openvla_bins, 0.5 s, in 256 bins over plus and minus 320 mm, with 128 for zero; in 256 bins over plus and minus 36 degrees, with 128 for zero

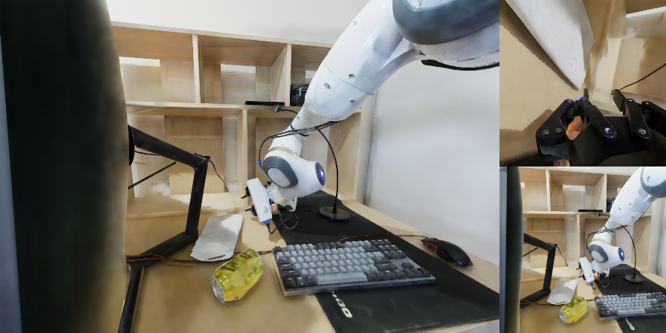R -16 155 701, -62 40 67, -30 -92 26, 50. Camera 340, 0 -99 -16

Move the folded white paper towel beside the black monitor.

130 122 121 127 129 128 144
